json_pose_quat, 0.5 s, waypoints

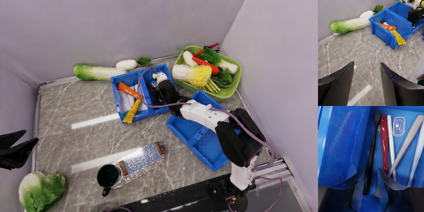R 497 -81 48, 73 29 -62, 25 -96 -14, 28. L 334 366 308, 76 -63 -17, -64 -77 0, 50. Camera 140 -4 758, 39 -10 -91, -25 -97 0
{"right": {"position": [0.497, -0.081, 0.048], "rotation": [0.119, -0.895, -0.086, -0.421], "gripper": 0.028}, "left": {"position": [0.334, 0.366, 0.308], "rotation": [0.218, 0.720, -0.259, 0.606], "gripper": 0.050}}

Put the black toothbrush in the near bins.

{"right": {"position": [0.519, -0.071, 0.048], "rotation": [0.128, -0.885, -0.091, -0.439], "gripper": 0.027}, "left": {"rotation": [0.217, 0.720, -0.259, 0.606]}}
